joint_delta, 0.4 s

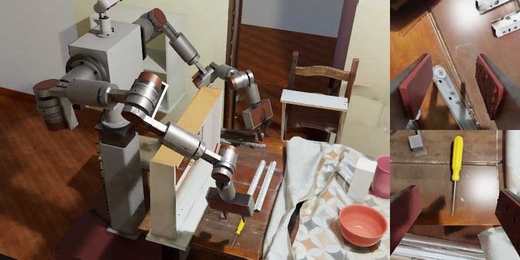R joints 9 82 -63 -48 -7 -48 92, 652 -342 131, 9 38 -92, 100 -4 9, 60. L joints -127 -79 139 -90 -25 88 -26, 626 249 84, 33 -13 -94, -40 -92 -2, 38. Camera 906 -1477 1296, -28 78 -56, 94 34 0

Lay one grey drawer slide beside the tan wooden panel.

R500500500500500500500499 L500442460533566603305499
